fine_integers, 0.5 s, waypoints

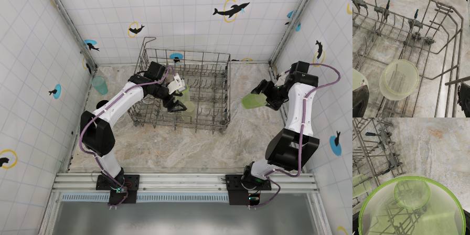R 327 -352 224, 41 33 -85, -44 -74 -50, 82. L 318 -5 216, 2 -76 -65, -97 -17 18, 88. Camera -177 -10 954, 49 4 -87, 1 -100 -4
32658,-35158,22431,-25377,7608,-4274,8232,31768,-495,21562,18825,-14559,6886,8755

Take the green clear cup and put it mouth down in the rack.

35575,-19986,32572,-18270,6481,-4402,4112,32154,852,29250,17643,-5655,5978,9580
